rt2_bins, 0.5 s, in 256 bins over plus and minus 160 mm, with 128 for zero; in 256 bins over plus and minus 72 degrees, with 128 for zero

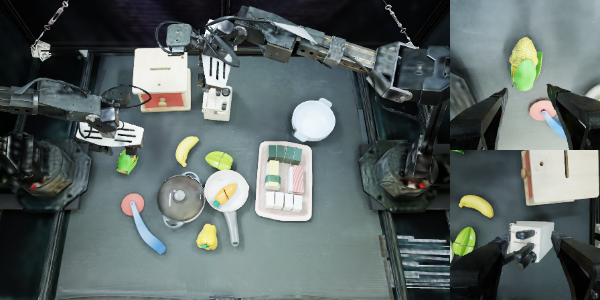R 179 58 231, 13 43 -90, 99 -3 13, 48. L 39 270 86, 1 0 -100, -11 -99 0, 46. Camera -303 7 900, 40 -1 -92, 0 -100 1

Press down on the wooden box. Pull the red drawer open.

0 198 174 73 142 139 96 53 128 128 128 128 128 128 57
